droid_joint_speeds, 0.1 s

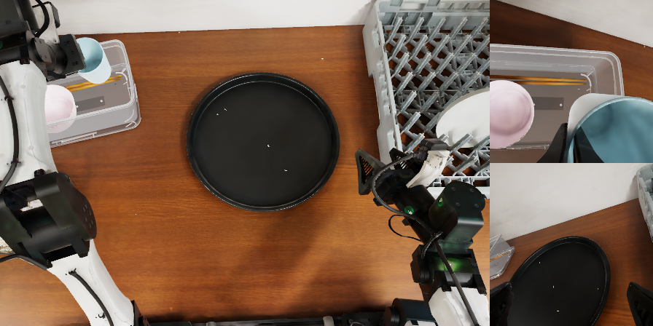R joints -7 44 19 8 -27 21, 302 -215 203, 91 33 -27, 18 -87 -46, 89. L joints 15 123 121 -54 6 -2, 534 375 208, 57 3 -82, 23 -97 12, 6. Camera 28 47 893, 37 -2 -93, -5 -100 0

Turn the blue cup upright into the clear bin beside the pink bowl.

[-0.01, -0.01, -0.01, 0.02, -0.02, 0.02, 0.05, 0.00, 0.21, -0.13, 0.10, 0.01, 0.02, 1.00]
